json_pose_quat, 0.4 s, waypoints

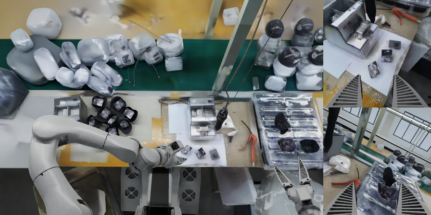R 303 -571 172, 95 10 -30, 23 -88 41, 95. L 338 -89 121, 29 -46 -84, -84 -54 0, 70. Camera 73 -6 1263, 40 2 -92, 5 -100 0
{"right": {"position": [0.303, -0.571, 0.172], "rotation": [0.100, 0.776, 0.221, 0.583], "gripper": 0.095}, "left": {"position": [0.338, -0.089, 0.121], "rotation": [0.138, 0.841, -0.460, 0.249], "gripper": 0.070}}

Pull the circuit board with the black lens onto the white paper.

{"right": {"position": [0.303, -0.573, 0.172], "rotation": [0.103, 0.776, 0.222, 0.581], "gripper": 0.096}, "left": {"position": [0.339, -0.088, 0.121], "rotation": [0.137, 0.841, -0.460, 0.249], "gripper": 0.071}}
